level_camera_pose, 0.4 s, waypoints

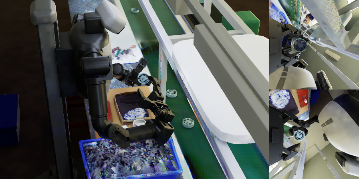R 45 1251 1926, -39 -16 90, 57 -82 10, 80. L 46 1258 1978, 27 -53 -81, -83 -56 9, 65. Camera 1543, 0 56 83, 100 0 0
R511813732461484590557418510080 L511814744527447419417444509065

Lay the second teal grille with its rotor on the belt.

R512814740461484591557418510080 L512814744527447419417444509054
